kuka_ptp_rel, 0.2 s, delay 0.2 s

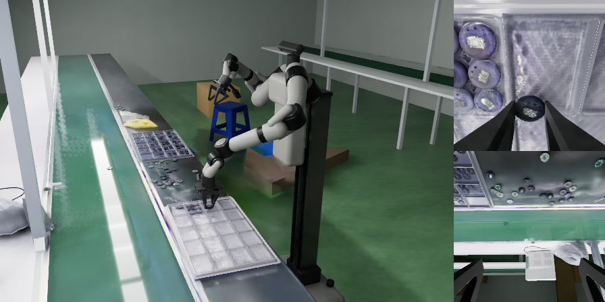R joints 46 77 110 -142 22 -66 -91, 276 -251 345, 57 -1 -82, 2 100 0, 89. L joints -48 48 -64 -90 -13 28 -62, 464 234 41, 0 0 -100, -100 5 0, 27. Camera 939 1685 828, -33 -88 -34, -93 36 0

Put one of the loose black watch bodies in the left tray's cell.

R: GRIP(89.1)
L: GRIP(42.5)
